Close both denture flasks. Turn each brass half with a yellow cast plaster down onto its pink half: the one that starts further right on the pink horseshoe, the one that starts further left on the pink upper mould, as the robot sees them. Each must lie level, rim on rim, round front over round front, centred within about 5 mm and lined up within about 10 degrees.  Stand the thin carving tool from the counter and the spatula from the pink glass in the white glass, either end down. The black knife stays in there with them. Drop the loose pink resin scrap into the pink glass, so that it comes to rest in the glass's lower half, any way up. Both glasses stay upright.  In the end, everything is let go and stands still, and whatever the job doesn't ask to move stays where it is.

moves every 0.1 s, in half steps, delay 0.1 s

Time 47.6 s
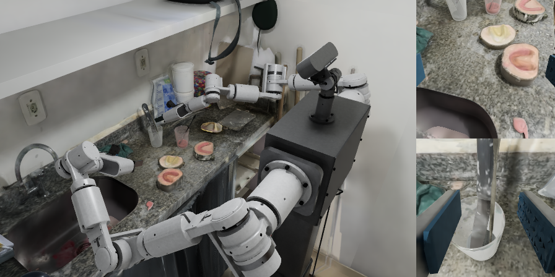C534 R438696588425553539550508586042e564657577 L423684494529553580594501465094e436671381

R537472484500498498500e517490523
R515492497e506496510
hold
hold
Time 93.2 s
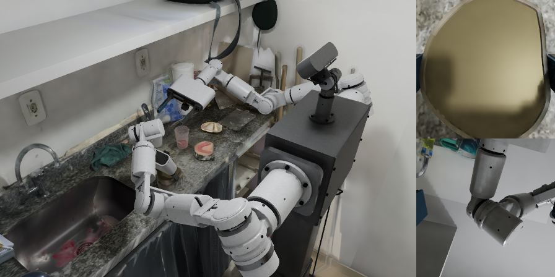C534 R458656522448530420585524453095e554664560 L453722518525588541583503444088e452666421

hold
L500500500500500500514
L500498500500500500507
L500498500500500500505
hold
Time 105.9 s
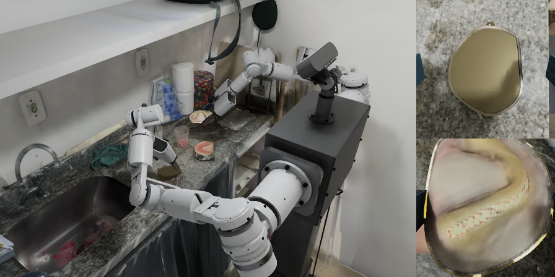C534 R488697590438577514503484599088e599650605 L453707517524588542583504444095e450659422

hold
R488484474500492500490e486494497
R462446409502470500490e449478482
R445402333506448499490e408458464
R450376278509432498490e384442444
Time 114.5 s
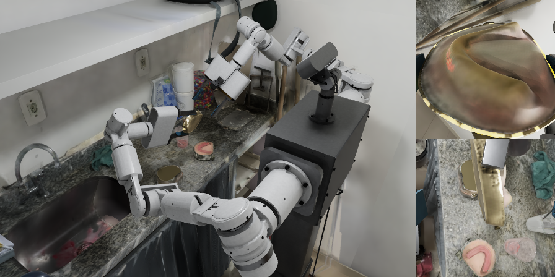C534 R489652533440578480432463563095e575625592 L478666528571527565528404508089e449664418

R500500498506492501500 L500500500434476441490e487486493
R500500500508490502500 L500500500434476441490
R500500500507490504500 L500500500434476439490
R500500500505492503500 L500500502434476439490
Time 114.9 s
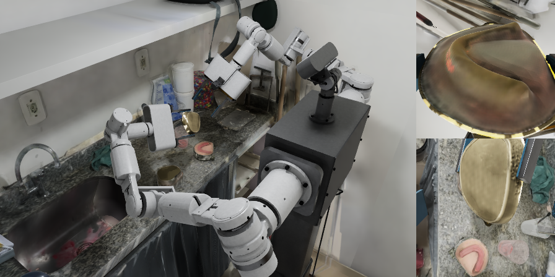C534 R489652533440578480428459557095e575625592 L478666528572527565478421557089e447662417

R500500500506492501500 L498502500434476441490
R500500500508490502500 L498500500434476441490
R500500498508490502500 L500500500436476442490
L500500500465486467490
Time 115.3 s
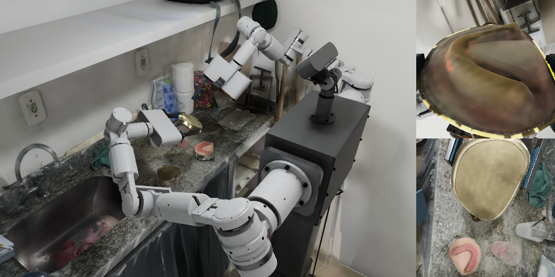C534 R489652533440578481426455550095e575625592 L477666528572527564439478576089e446660415

L500500500493498494490
hold
hold
hold
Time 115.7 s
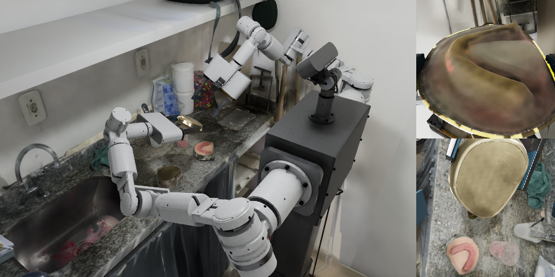C534 R489652533440578481425455549095e575625592 L477666528571527565435491576089e445660415

hold
R499506496489500502500e508518510
R495522488467500502500e523562526
R492532490444504503500e545604537
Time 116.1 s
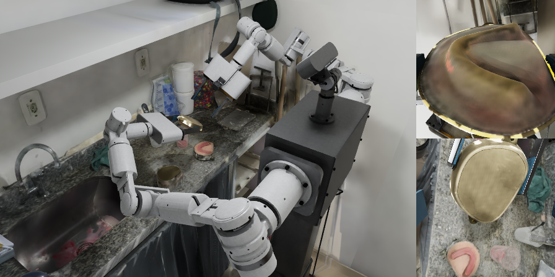C534 R488652531439575475426457551095e577628593 L477666528571527565435491576089e445660415

R491534502433510505500e565628540
R495532521433516505500e578628533
R498528536443518505500e579606523
R499518531467514502500e555562511
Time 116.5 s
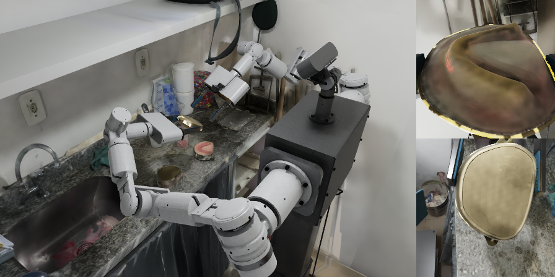C534 R487659533434555449432483571095e589651600 L477666528571527565435491576089e445660415

R501508515487506501500e522522503
hold
hold
hold
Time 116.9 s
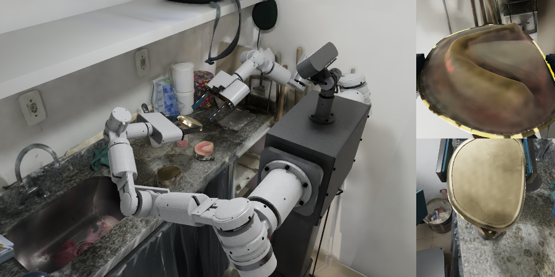C534 R487661536431549446435491575095e595659601 L477666528571527565435491576089e445660415

hold
R486514489e488508491
R462542468e471526477
R459546464e467528474
R480524481e483514486
R497504495
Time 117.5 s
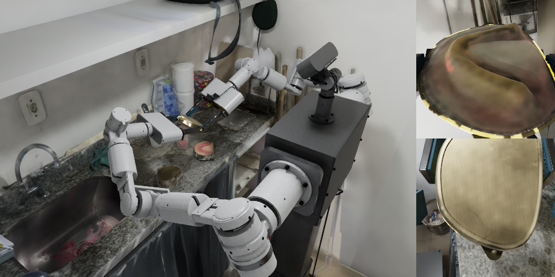C534 R481668531431549446435491575095e591662598 L477666528571527565435491576089e445660415

hold
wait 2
R495500497e495500497
R486500490e485500492
R486502489e485500492
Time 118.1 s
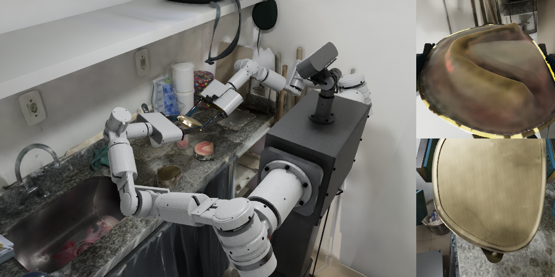C534 R480668531431549446435491575095e590663597 L477666528571527565435491576089e445660415

R494500492e493500496
hold
hold
hold
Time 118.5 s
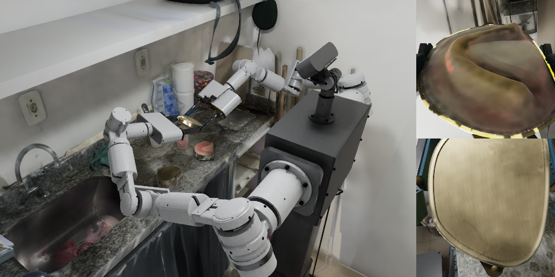C534 R479668529431548446435491575095e588663596 L477666528571527565435491576089e445660415

hold
R500500500500500500460
R500500500500500500460
R500500500500500500460
R500500500500500500460
